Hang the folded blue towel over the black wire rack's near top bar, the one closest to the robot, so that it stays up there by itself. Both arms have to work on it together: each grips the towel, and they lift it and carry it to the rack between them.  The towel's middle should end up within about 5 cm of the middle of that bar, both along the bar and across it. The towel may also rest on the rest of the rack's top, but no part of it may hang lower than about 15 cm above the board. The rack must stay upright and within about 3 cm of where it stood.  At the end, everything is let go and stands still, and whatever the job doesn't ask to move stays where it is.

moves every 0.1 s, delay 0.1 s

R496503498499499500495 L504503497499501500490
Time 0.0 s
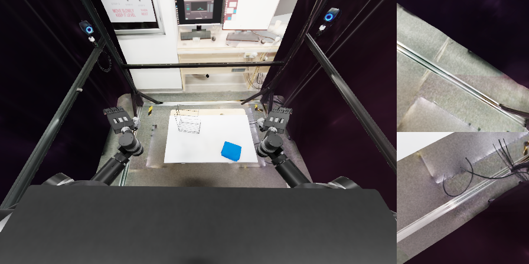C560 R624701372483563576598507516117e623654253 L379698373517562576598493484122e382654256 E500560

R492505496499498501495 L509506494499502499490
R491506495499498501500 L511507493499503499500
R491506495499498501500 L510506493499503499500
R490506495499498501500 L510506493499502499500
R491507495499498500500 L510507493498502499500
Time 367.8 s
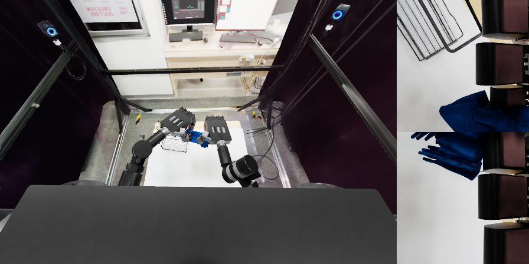C559 R503675350413526543550550571000e574645228 L484675354591537484501459409000e415646241 E500560

B505521505
B505522504
B505522504
B505522505
B504522505
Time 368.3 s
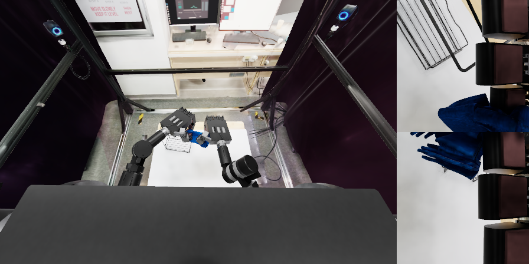C560 R510676348413526542549550571000e581646227 L490676352592537485502459409000e423647238 E500560

B504522505
B504522505
B505522505
B505522505
B505522504
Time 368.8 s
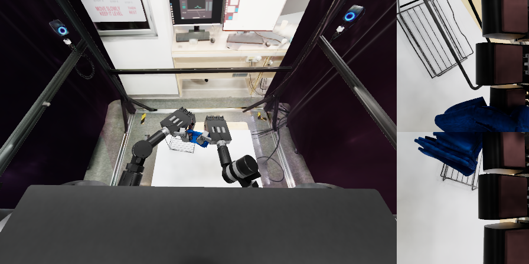C559 R505675349414526543550550571000e575645227 L485675354591537484501459409000e416646240 E500560

B505522504
B505522504
B505522505
B505522505
B504521505
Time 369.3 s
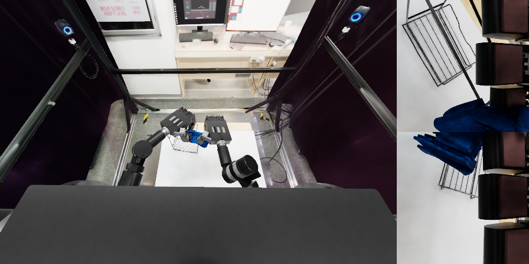C560 R502676348413526542549550572000e574647228 L483677352592537485502459409000e415647238 E500560

B504521505
B504521505
B505522504
B505522505
B505522505
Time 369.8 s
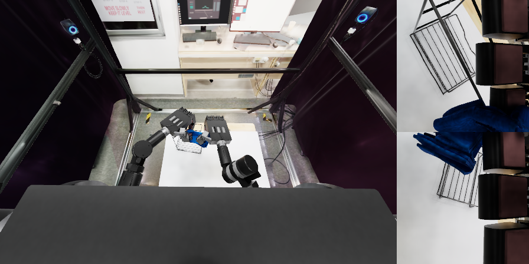C560 R504676345414526543550550571000e574647223 L485677350591537483500459409000e415647237 E500560

B505522505
B505522505
B505522504
B505522504
B505522505
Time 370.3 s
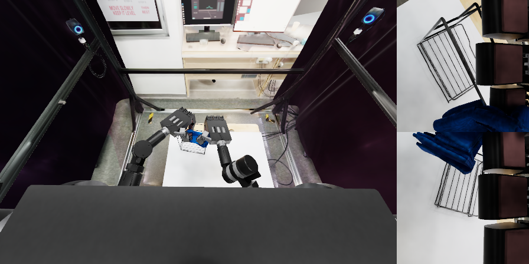C559 R504675349413526542550550571000e575645228 L485675354592537484501459409000e416646240 E500560

B505522505
B504522505
B504522505
B504517503
B503512502
